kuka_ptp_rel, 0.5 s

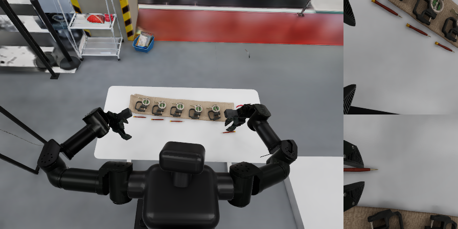R joints -49 -58 56 -80 2 4 74, 474 -336 69, 0 30 -95, 99 13 4, 27. L joints -41 81 -50 -119 33 43 -48, 399 299 131, 15 -40 -91, -94 -35 -1, 96. Camera -153 37 1304, 50 0 -86, 2 -100 1

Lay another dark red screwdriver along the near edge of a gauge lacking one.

R: PTP_REL {A1 -0.88, A2 -0.26, A3 0.28, A4 3.28, A5 0.77, A6 -3.08, A7 1.89}
R: GRIP(28.0)
